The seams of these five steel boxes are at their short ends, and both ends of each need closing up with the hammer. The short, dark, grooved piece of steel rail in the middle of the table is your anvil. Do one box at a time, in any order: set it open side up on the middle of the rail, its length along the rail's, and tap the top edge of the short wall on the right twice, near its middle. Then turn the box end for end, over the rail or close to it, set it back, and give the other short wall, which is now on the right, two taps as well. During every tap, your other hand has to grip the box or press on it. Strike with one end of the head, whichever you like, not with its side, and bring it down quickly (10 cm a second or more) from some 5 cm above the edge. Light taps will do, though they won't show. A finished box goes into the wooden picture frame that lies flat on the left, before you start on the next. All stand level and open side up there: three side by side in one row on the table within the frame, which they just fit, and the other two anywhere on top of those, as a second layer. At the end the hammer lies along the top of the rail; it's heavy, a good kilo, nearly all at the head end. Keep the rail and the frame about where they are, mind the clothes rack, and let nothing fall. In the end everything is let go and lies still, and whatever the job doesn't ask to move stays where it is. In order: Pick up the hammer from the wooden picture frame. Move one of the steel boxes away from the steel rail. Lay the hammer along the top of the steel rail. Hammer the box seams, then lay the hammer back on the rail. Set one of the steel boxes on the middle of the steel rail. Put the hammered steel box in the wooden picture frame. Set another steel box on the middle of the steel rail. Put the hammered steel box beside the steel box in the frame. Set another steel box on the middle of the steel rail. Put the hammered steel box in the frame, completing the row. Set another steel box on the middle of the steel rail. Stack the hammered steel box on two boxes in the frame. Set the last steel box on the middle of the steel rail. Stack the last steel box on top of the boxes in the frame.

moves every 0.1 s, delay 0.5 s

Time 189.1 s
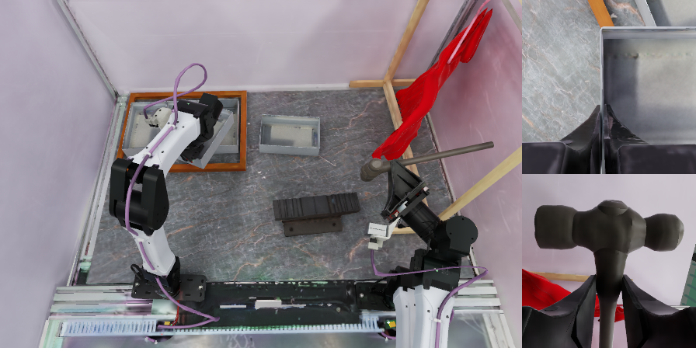C562 R572667345437490577485404476025 L434715383440578518532503595003

R501493499504501499490 L480506510506493503498
R501493499504501499490 L490500502504496503498
R501493499504501499490 L493497497503497503498
R501493499504501499490 L493494496502497503498
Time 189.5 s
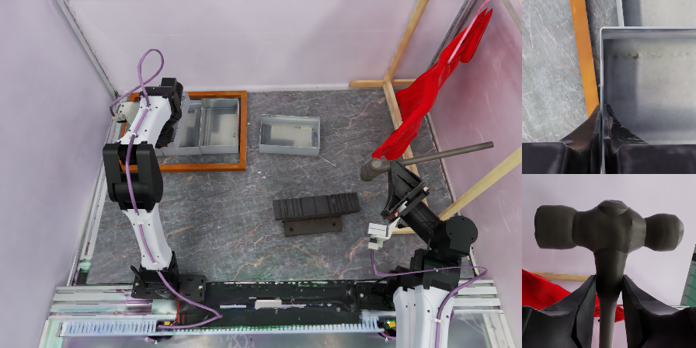C562 R571667345436490576485404476025 L411721395438578505504497600003

R501493499504501499490 L493492497503497503498
R501493499504501499490 L492489499504497503498
R501493499504501499490 L492488499504497503498
R501493499504501499490 L492488499504497503498
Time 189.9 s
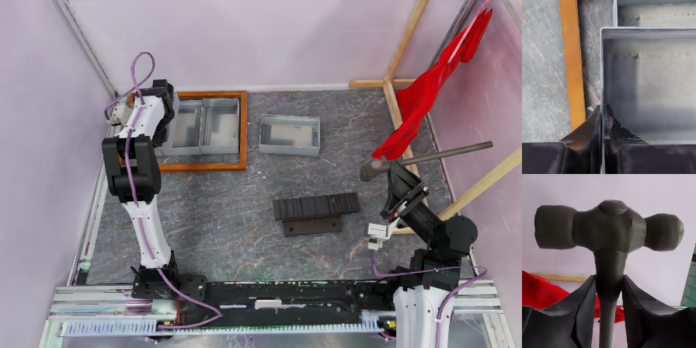C562 R571667345436490576486404476025 L408727396438578503501497600003

R501493499504501499490 L493487499504497503498
R500493499504500499490 L493488499504497503498
R500493499504500498490 L493488499504497503498
R499493499504500498490 L494489500503498502498
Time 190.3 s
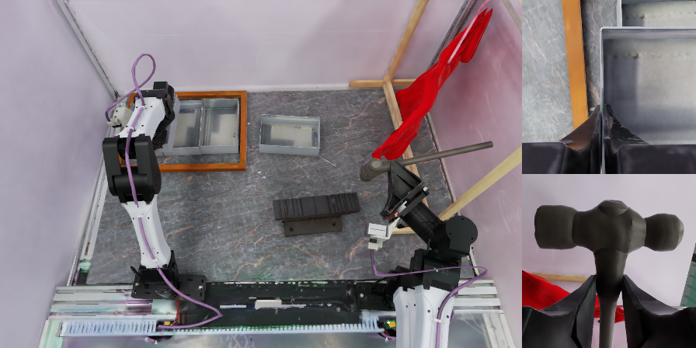C562 R571667345436490576486404476025 L409727395438578502501498600003

R499493498504500498490 L496489500503498501498
R499493498504500499490 L497489501503499501498
R500493499504500499490 L500490501
R499493499503500499490 L501492501
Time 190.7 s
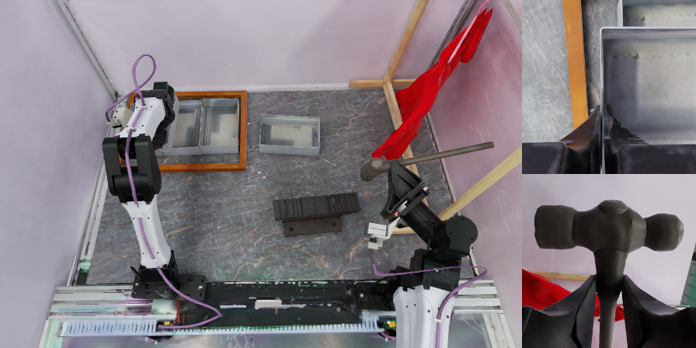C562 R572667345437490577485404476025 L408727395436577502500498600003

R499493498504500499490 L501496501
R499493498504500499490
R499493498504500499490 L501502500
R499493498504500499490 L501502500
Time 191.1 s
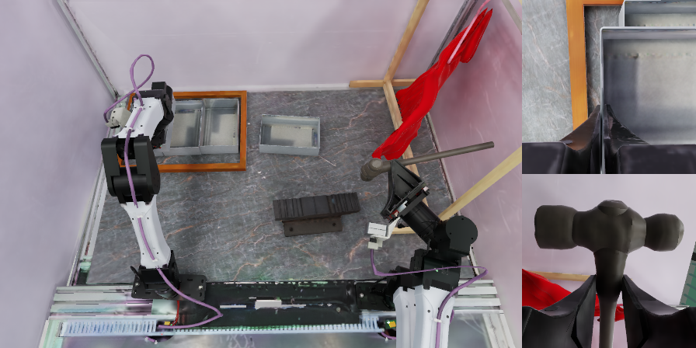C562 R572667345437490577485404475025 L406725395435576502498495600003

R499493498504500499490 L501502500
R499493498504500499490 L501502500
R500493498504500499490 L501502500
R500493498503500499490 L501502500
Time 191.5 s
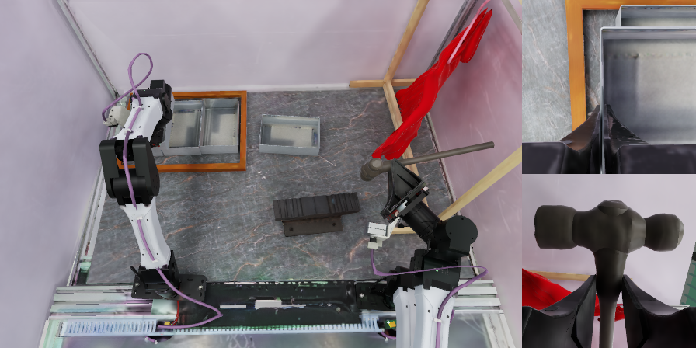C562 R572667345437490577485404476025 L406724395435576503498494600003

R500493498503500499490 L501502500
R499493498504499499490 L501502501
R499493498504499499490 L501502501
R499493498503499499490 L501502501
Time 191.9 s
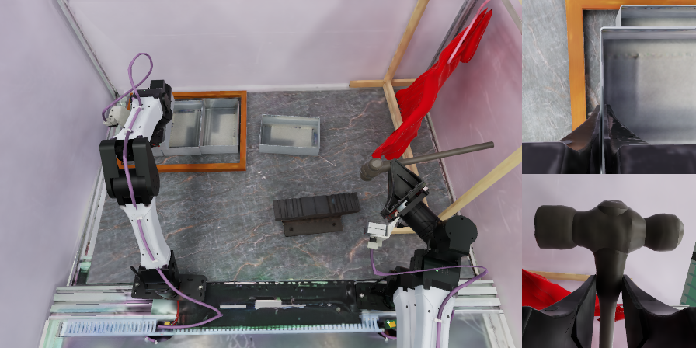C562 R572667345437490577485404476025 L406724395435576503498494600003

R499493498503499499490 L500507500497500499498
R499493498504499499490 L499512499494500499498
R499493498504499499490 L499517499493500499498
R498493498504499499490 L499524498493500499498
R498493498504499499490 L500525495493500499498
R498493498504499499490 L500522495495500499498
R498493498504499499490 L500517496496500499498
R498493498504499499490 L500516496496500499498
R499493498504500499490 L500516496496500499498
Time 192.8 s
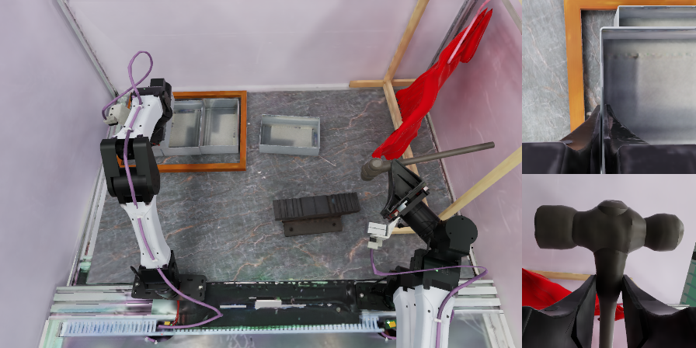C562 R572667345437490577485404476025 L406725396435576502498496600003

R499493498504500499490 L500515496497500499498
R499493498504500498490 L499515496497500499498
R499493498504500498490 L499515496497500499498
R499493498504500498490 L499514496497500499498
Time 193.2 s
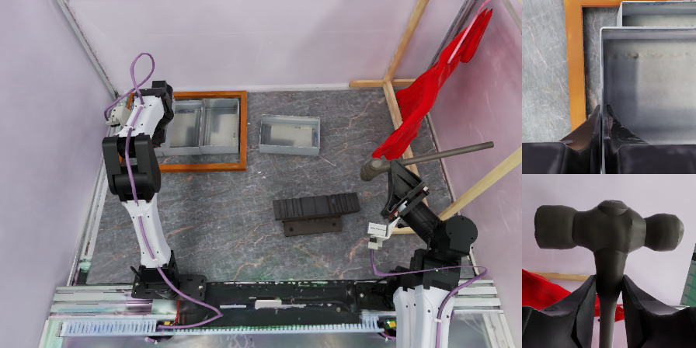C562 R572667345437490577485404476025 L406726396435576501498497600003

R499493498504500498490 L500512497
R500493498504500498490 L500507498
R500493499504500499490 L500503499
R499493498504500499490 L500502498
R500493499504500499490 L500502498
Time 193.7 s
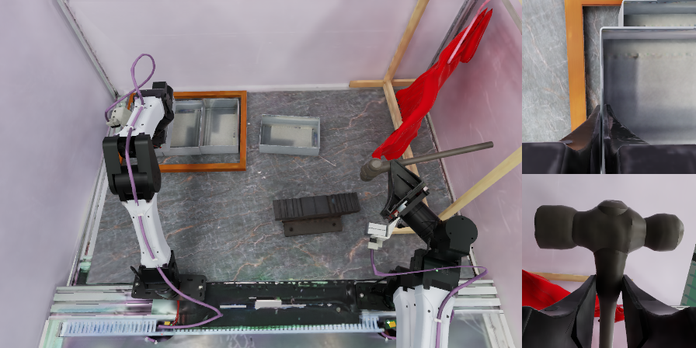C562 R571667345437490577486404476025 L406729395435576499498499600003

R500493499504500499490 L500502498
R500493499504500499490 L500502498
R500492498504500499490 L500502498
R500493499504500499490 L500502498
